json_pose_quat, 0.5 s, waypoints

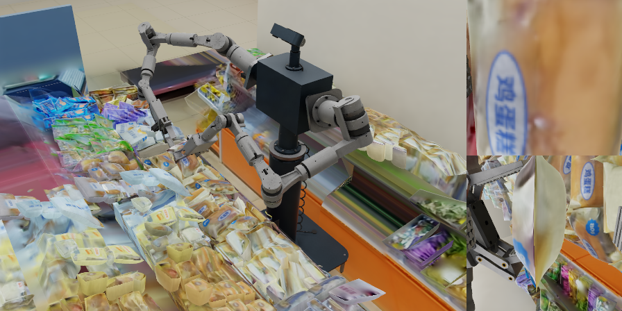R 420 -158 236, 6 90 -43, -17 -41 -90, 80. L 413 -82 207, 13 -62 -77, -99 -5 -13, 81. Camera 1116 1302 1274, -46 -68 -56, -83 56 0
{"right": {"position": [0.420, -0.158, 0.236], "rotation": [0.536, -0.839, 0.090, 0.019], "gripper": 0.080}, "left": {"position": [0.413, -0.082, 0.207], "rotation": [0.186, 0.667, -0.664, 0.282], "gripper": 0.081}}

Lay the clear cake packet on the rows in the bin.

{"right": {"position": [0.410, -0.087, 0.213], "rotation": [0.541, -0.836, 0.090, 0.028], "gripper": 0.081}, "left": {"gripper": 0.080}}
